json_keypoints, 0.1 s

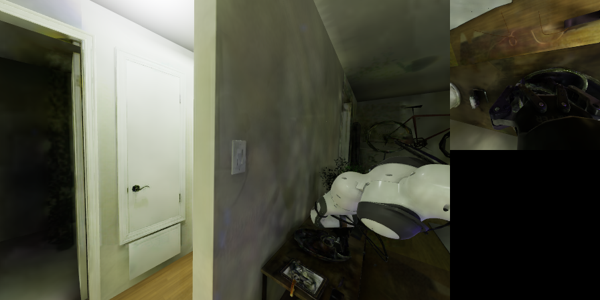R 575 437 38, 28 -15 -95, -94 13 -30, 63. Camera -464 345 612, 71 70 -5, 70 -71 2
{"arm": {"points": [541.0, 454.9, 152.2, 613.7, 431.8, 50.7, 535.4, 442.8, 25.9]}}

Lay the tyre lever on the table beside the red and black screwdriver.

{"arm": {"points": [542.3, 454.0, 144.0, 615.6, 431.1, 43.0, 537.9, 442.0, 17.8]}}
